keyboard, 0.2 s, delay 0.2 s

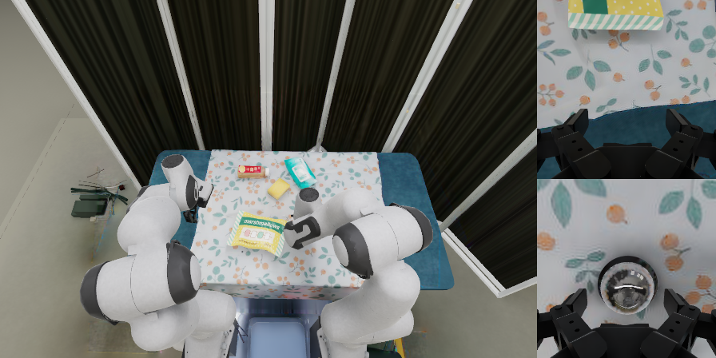R 147 1199 529, 1 100 -1, 0 -1 -100, 85. L -276 1059 564, 7 100 -2, -24 0 -97, 85. Camera 1248, 0 83 56, 100 0 0

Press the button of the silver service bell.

R> f1 x40
